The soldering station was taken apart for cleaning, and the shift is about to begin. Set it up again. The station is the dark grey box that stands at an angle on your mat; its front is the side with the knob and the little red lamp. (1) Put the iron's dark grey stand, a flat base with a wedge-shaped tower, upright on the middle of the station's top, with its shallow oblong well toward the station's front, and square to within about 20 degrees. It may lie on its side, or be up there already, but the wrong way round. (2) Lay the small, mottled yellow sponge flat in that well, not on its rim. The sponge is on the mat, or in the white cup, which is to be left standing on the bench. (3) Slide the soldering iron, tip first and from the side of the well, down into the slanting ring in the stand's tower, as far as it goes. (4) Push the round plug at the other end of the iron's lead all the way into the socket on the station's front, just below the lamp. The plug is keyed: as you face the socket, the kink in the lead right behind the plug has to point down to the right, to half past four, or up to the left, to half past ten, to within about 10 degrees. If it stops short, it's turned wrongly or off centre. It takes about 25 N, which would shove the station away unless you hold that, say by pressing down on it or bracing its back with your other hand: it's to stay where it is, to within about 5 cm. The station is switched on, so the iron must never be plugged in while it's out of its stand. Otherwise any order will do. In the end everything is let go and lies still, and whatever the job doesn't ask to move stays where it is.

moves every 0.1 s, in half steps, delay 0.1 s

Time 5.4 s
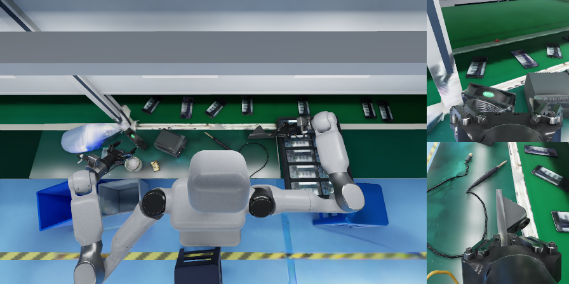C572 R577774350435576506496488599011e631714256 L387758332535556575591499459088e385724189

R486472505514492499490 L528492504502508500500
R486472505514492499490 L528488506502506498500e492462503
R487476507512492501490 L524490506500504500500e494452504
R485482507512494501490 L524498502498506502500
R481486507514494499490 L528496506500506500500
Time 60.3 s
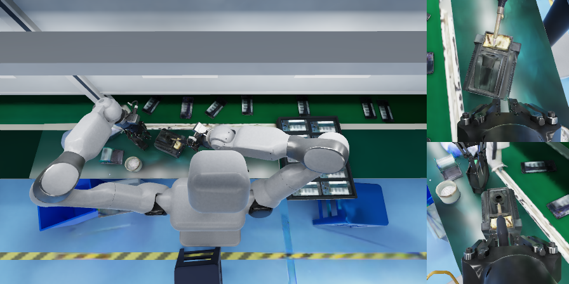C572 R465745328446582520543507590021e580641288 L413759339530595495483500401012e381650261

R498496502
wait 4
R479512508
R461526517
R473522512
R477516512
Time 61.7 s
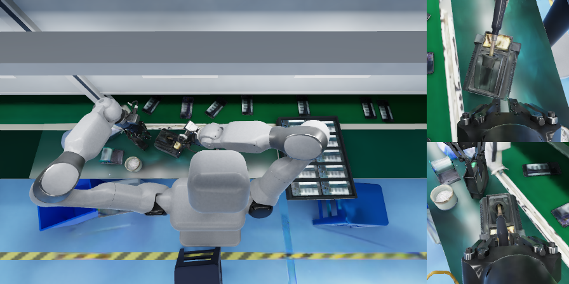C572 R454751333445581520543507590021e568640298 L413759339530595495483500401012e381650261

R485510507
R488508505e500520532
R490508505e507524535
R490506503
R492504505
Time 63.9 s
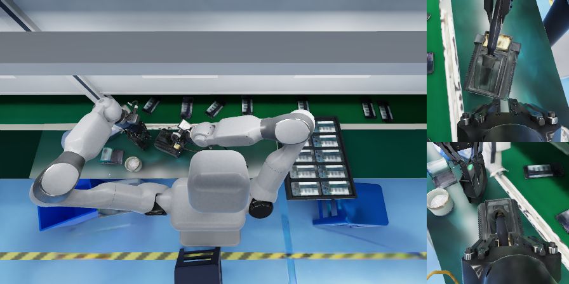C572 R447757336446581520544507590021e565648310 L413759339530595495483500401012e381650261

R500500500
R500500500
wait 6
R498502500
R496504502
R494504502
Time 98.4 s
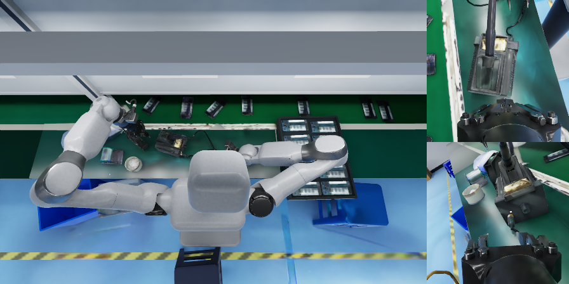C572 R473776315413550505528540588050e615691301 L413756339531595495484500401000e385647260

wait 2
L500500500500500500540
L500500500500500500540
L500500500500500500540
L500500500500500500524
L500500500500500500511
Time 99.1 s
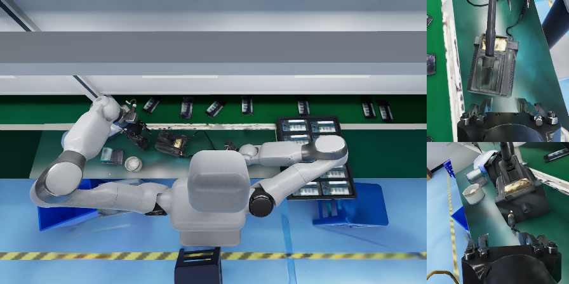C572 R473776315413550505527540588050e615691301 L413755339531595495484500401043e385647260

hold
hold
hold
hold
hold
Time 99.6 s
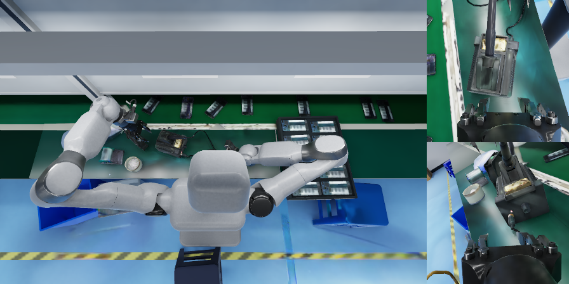C572 R473776315413550505527540588050e615691301 L413755339531595495484500401050e385647260

hold
hold
hold
hold
hold
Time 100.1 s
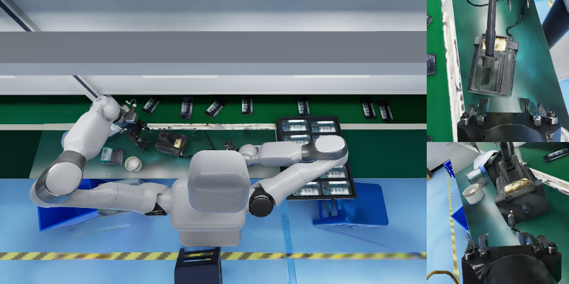C572 R473776315413550505527540588050e615691301 L413755339531595495484500401050e385647260

hold
hold
hold
hold
hold
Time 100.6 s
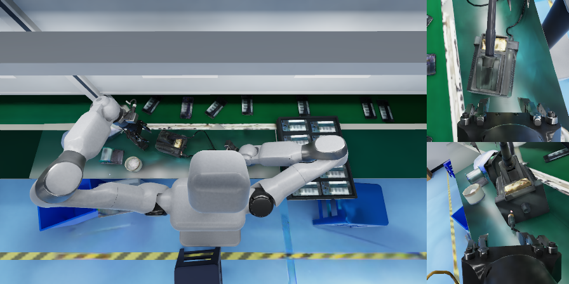C572 R473776315413550505527540588050e615691301 L413755339531595495484500401050e385647260

done
